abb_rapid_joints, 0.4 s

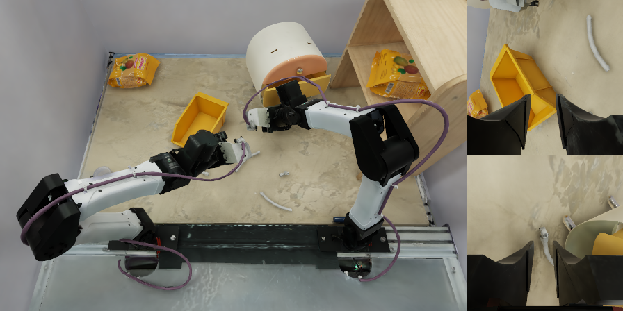R joints 28 106 63 -11 -11 -73, 398 -95 46, 41 44 -80, 85 13 51, 26. L joints -50 66 33 -2 -14 39, 255 93 123, 69 -45 -57, -72 -32 -62, 38. Camera -168 31 879, 46 1 -89, 1 -100 -1
T_ROB_R: MoveAbsJ [27.9,106.2,63.4,-11.3,-11.2,-73.0], vmax, fine, tool0;
T_ROB_R: g_MoveTo 26.4;
T_ROB_L: MoveAbsJ [-50.4,65.8,32.8,-2.2,-14.4,38.8], vmax, fine, tool0;
T_ROB_L: g_MoveTo 38.4;

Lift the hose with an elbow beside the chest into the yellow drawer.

T_ROB_R: MoveAbsJ [27.9,106.2,63.4,-11.2,-11.2,-72.9], vmax, fine, tool0;
T_ROB_R: g_MoveTo 26.8;
T_ROB_L: MoveAbsJ [-49.5,69.4,18.3,38.3,-7.0,87.6], vmax, fine, tool0;
T_ROB_L: g_MoveTo 39.1;
